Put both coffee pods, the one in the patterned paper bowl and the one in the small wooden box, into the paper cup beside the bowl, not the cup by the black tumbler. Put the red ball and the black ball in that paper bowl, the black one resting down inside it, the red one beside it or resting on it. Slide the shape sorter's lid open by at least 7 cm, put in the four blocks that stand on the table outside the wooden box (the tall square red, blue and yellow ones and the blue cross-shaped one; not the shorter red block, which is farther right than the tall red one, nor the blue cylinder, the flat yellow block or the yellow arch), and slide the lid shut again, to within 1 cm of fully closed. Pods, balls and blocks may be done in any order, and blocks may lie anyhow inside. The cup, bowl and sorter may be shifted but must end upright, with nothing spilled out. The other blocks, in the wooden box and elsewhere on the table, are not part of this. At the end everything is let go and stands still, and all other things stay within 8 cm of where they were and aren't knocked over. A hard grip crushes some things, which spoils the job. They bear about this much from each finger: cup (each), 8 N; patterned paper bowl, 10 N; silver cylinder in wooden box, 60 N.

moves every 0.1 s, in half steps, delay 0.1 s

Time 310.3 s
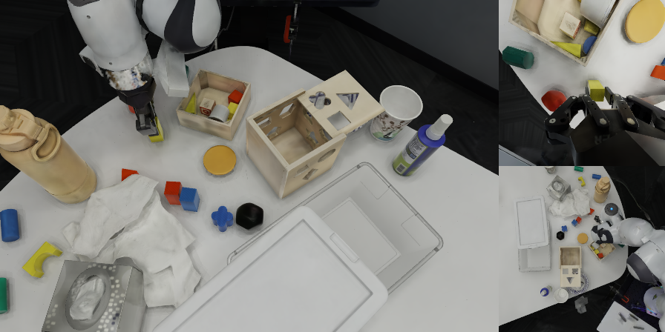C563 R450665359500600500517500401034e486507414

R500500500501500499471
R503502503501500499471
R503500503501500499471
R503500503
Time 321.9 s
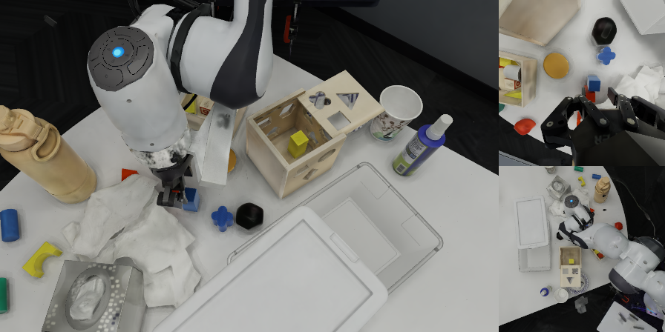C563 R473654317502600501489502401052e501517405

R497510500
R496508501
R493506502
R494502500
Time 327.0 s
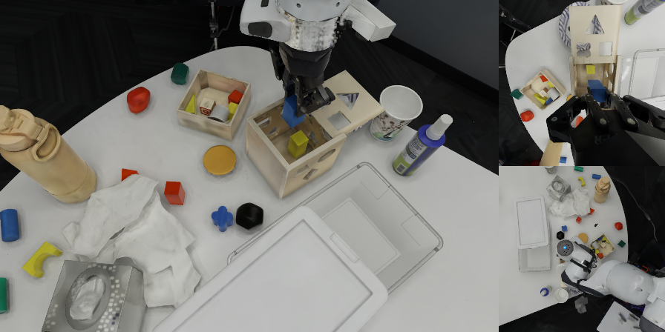C563 R524626344503600502553501415029e517482430

R487506479494498506490
R486508480494498506490
R487508482494498506490
R487508482496498507490
R487508485497500506490
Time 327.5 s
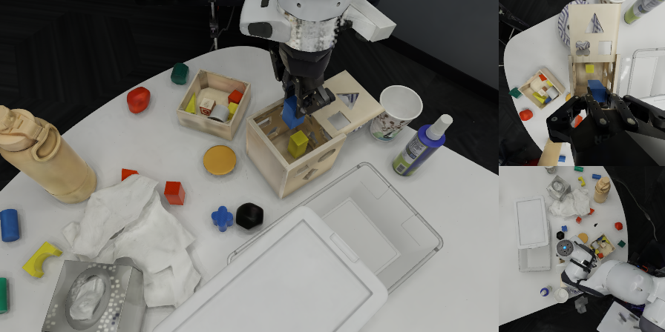C563 R523626343502600501554500416029e517483430

R491508489
R497506492
R501504496
hold
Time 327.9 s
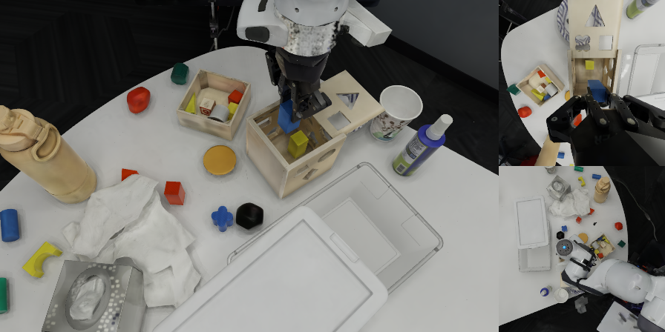C563 R522627341500600500554500416029e517483429

hold
hold
hold
hold
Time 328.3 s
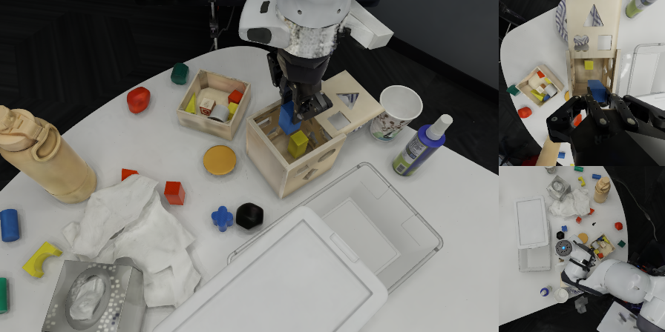C563 R522627341500600500554500416029e518484429

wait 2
R499530501
R499562499
R499586496
R501600493
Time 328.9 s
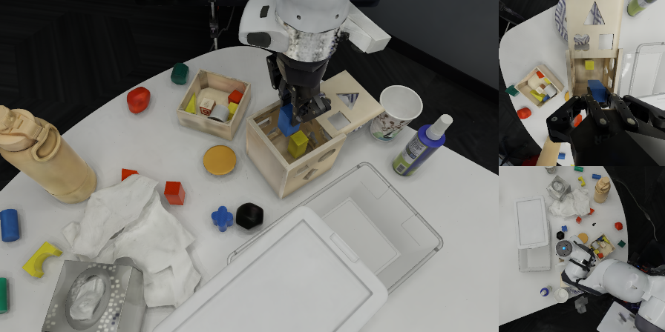C563 R522630341499600500554501416029e518486427

R504602490
R506598489
R508594489
R510592487
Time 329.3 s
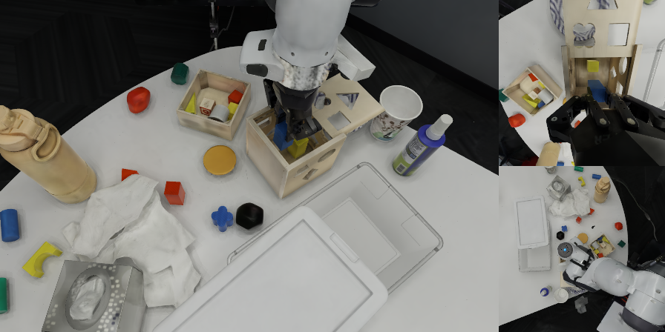C563 R521645341498600501554502416029e519493419

R510574490
R508558491498500493490
R508532497498500493490
R507514504498502493490
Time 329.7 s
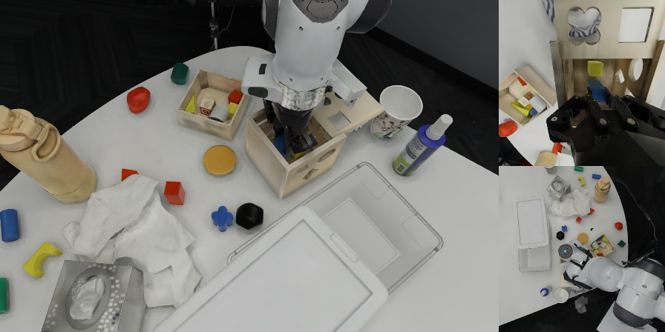C563 R521655341497600501555502416029e520501414

R507502504498502493490
R507498504498502493490
R507498504501502493490
R507498504501502493490
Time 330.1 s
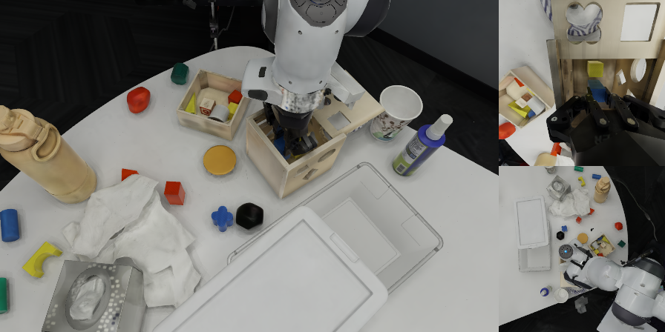C563 R521656341497600500555502416029e520502413

R507498504501502493490
R507498504501502493490
R506498506500500494514
R504498504501498496506
R501498504500498497506
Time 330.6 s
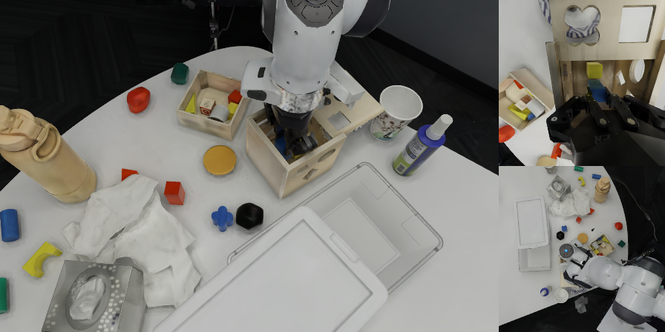C563 R522657341499600500554501416033e519502413

R501498504
R501498504
R500498503
R500498503
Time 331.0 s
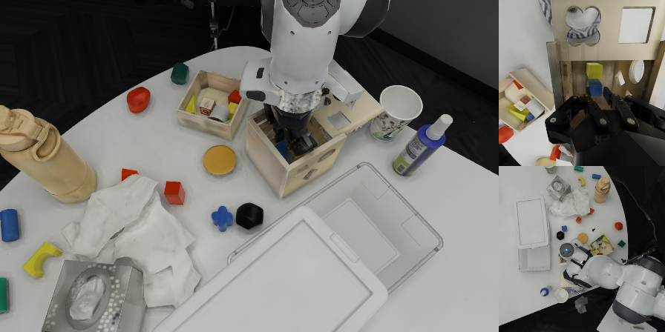C563 R522657341500600500554500416035e519502413

R499498504
R499498504
R500496503
hold
hold
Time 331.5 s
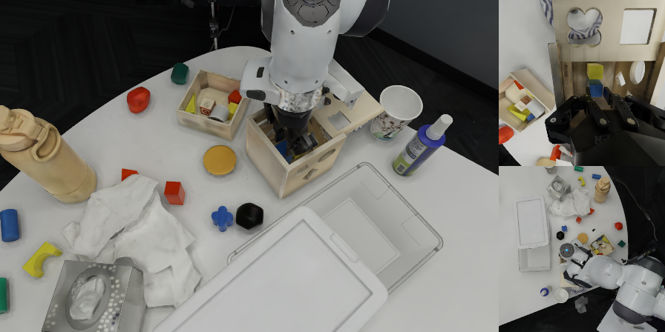C563 R522657342500600500554500416035e519502413

hold
hold
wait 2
R499464513
R497426523
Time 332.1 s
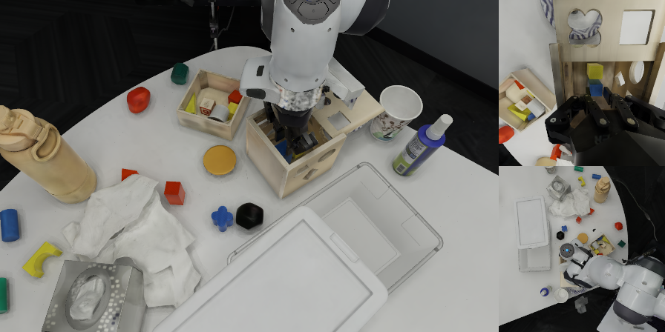C563 R522656342501600500554500416035e519500414

R497384523
R497354520
R493354516
R489364511
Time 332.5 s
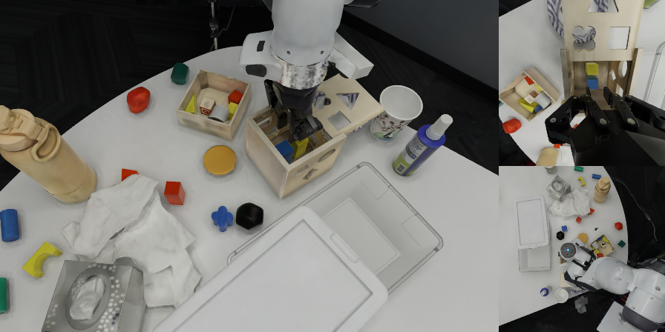C563 R522642342501600498554498416035e518492421

R445408482506506503500
R403446456504512504500
R353496430504526504508
R322532410506536503508
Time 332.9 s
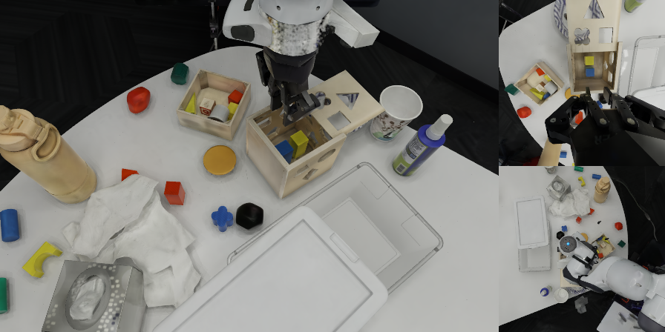C563 R515626339501600497550497414036e515484428

R318564406507546501506
R325584408507554501500
R339602410506556500500
R349608411506560500500
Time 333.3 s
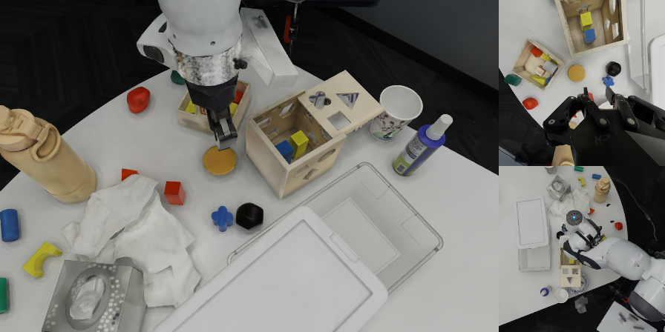C563 R487630329501600498529498404043e507492421

R369614420506556500500
R382616429506550500500
R422610449506536500500
R451604467506524500500
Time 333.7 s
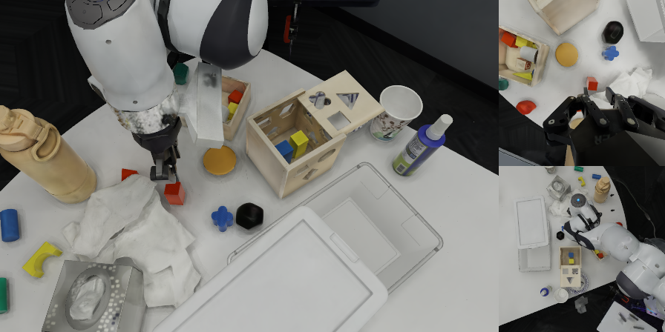C563 R467644321501600498503498400043e501506411

R486574486504514501500
R506544500504510501500
R507520498501506501500
R506510494
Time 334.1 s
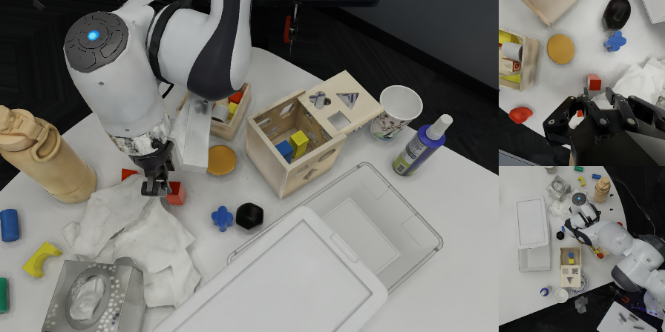C563 R464654321501600500497500400043e498515407

R503508494
R501508496
R501508496
R500508497
R500508497
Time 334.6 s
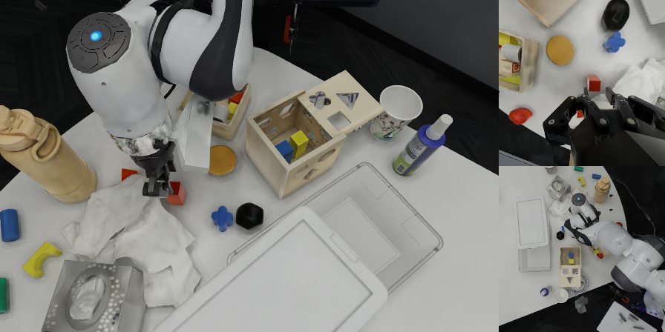C563 R465654321501600500496500400043e499515406

R499508496
R497508497
R496508496
R496504496
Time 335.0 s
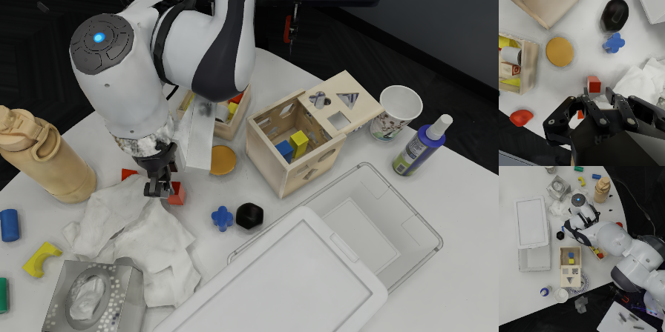C563 R465655321501600500495500400043e499515406

R496502496
R496500496
R494500497
hold
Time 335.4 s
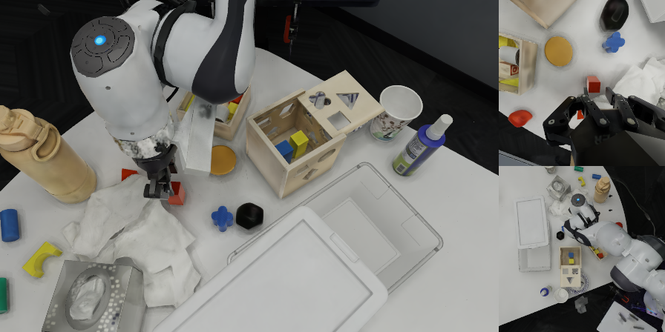C563 R465655320500600499495499400043e499516406

hold
hold
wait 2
R500530494
R500564489503500500500
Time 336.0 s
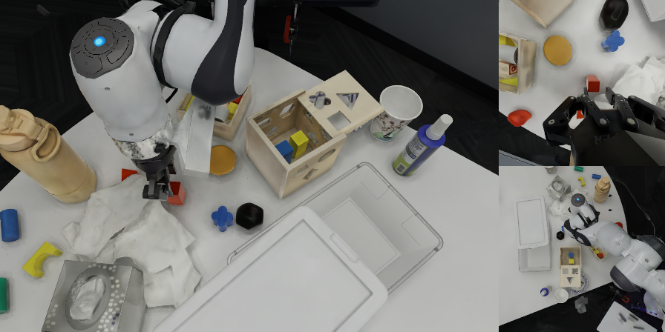C563 R465655320500600499495499400043e499517406

R500572489
R498568490
R501542499
R503516503
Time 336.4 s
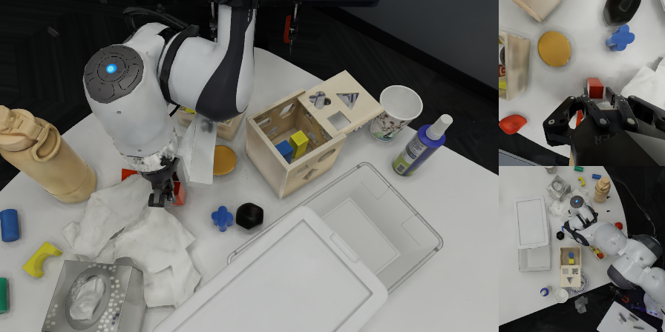C563 R465664320500600502495502400043e499523404

hold
R503494500
R503494500
R503494500
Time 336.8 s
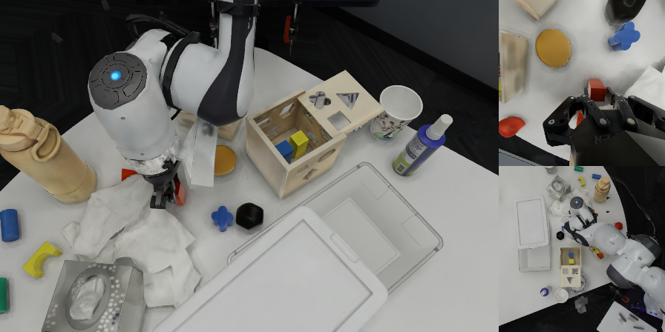C563 R464666320499600502495502400043e499525403

R504494501
R504496504
R504496504500502497460
R506496506500502497460
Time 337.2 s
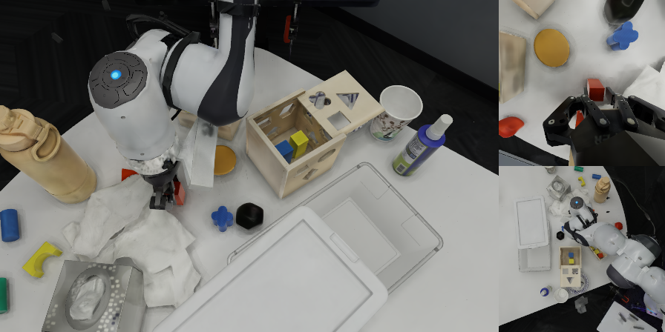C563 R464666320499600501495501400042e499525403

R503496506500502497460
R503496506499502499470
R501496504499500499471
R501496501500500500471
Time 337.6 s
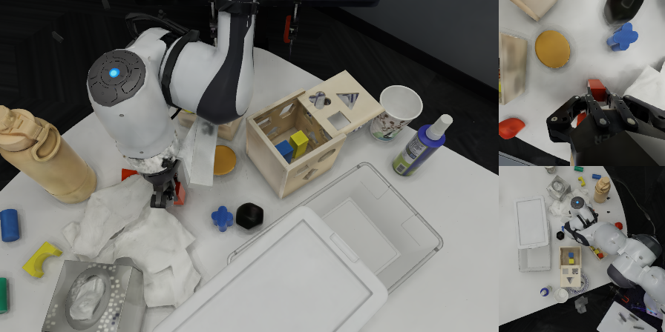C563 R465666320500600501494501400029e498525403

hold
hold
hold
hold
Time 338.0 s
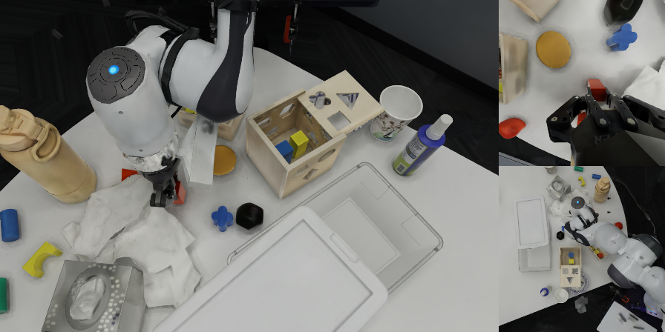C563 R465665320500600500494500400029e498523404

R504470513
R507436524
R519390529500492500490
R529354531500486500490
R563348539501452501490
